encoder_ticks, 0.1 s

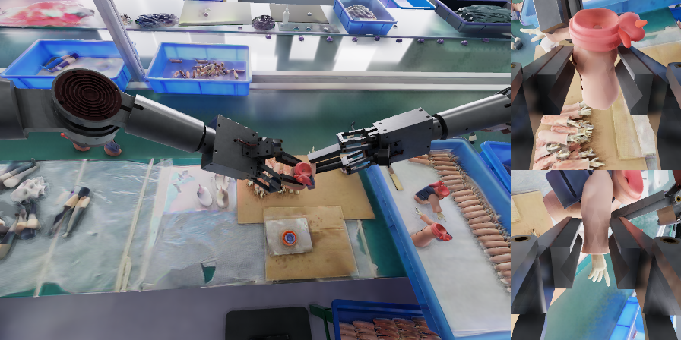R joints -48 58 66 -75 100 73 -138, 448 -48 200, -2 89 -46, 27 45 85, 20. L joints -5 54 25 -84 23 -24 -95, 426 4 196, 5 -81 -58, -97 9 -21, 31. Camera 205 115 563, 53 -6 -85, -5 -100 4
1506,2712,2796,1200,3187,2883,479,20,1986,2660,2330,1087,2312,1772,971,31

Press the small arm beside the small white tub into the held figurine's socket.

1508,2717,2795,1206,3185,2884,471,0,1985,2662,2327,1085,2310,1772,971,0
